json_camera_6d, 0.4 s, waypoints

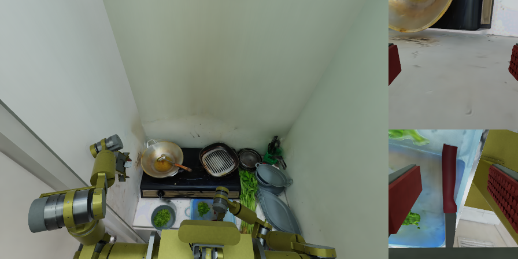R 144 552 1176, 1 71 70, 21 69 -70, 56. L -363 219 1042, 4 39 92, 0 92 -39, 83. Camera 1361, 0 -65 -76
{"right": {"position": [0.144, 0.552, 1.176], "rotation": [0.978, -0.158, 0.139, 0.210, 0.687, -0.696], "gripper": 0.056}, "left": {"position": [-0.363, 0.219, 1.042], "rotation": [0.999, -0.011, -0.035, -0.004, 0.922, -0.387], "gripper": 0.083}}

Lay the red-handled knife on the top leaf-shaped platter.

{"right": {"position": [0.115, 0.598, 1.220], "rotation": [0.977, -0.159, 0.139, 0.211, 0.687, -0.696], "gripper": 0.038}, "left": {"position": [-0.362, 0.221, 1.041], "rotation": [0.999, -0.011, -0.035, -0.004, 0.922, -0.387], "gripper": 0.083}}
